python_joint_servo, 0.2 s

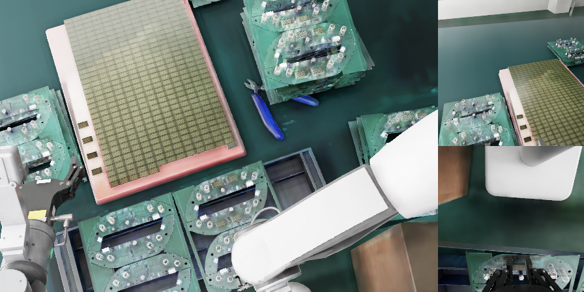R joints 97 23 -129 -121 -9 4 57, 227 -68 62, 0 -3 -100, -6 100 -3, 17. L joints 7 18 3 -125 -24 60 8, 468 209 171, 81 -13 -58, -16 -99 0, 70. Camera 172 19 992, 30 -9 -95, -28 -96 0
right.servo_j([1.701, 0.405, -2.250, -2.118, -0.160, 0.078, 1.003])
right.gripper.move(0.017)
left.servo_j([0.130, 0.310, 0.061, -2.189, -0.428, 1.044, 0.137])
left.gripper.move(0.070)

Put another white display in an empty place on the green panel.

right.servo_j([1.694, 0.402, -2.255, -2.112, -0.165, 0.080, 0.999])
right.gripper.move(0.014)
